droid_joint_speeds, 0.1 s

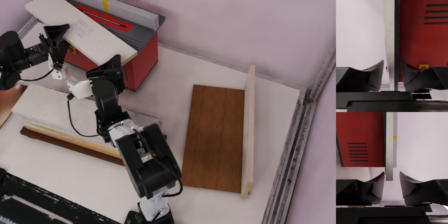R joints 45 85 40 44 18 -90, 364 -53 245, 88 48 -2, 1 2 100, 42. L joints -14 90 41 47 28 91, 440 148 237, 74 -67 -1, 0 1 -100, 48. Camera -309 -439 1073, 55 18 -82, 31 -95 0

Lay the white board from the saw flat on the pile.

[-0.01, -0.02, 0.00, 0.00, 0.00, 0.00, 0.46, 0.00, 0.00, 0.00, 0.00, 0.00, 0.00, 0.41]
